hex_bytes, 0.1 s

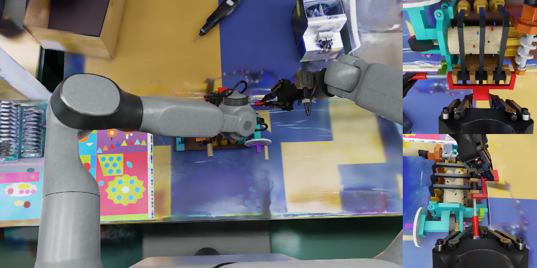R 190 1017 378, -50 86 8, -4 -12 99, 12. L 67 1008 410, -2 84 55, -100 0 -5, 30. Camera 1135, 0 96 26, 100 0 0

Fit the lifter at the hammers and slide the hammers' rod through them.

80F80280A800800800FFF800800800800800800FFF
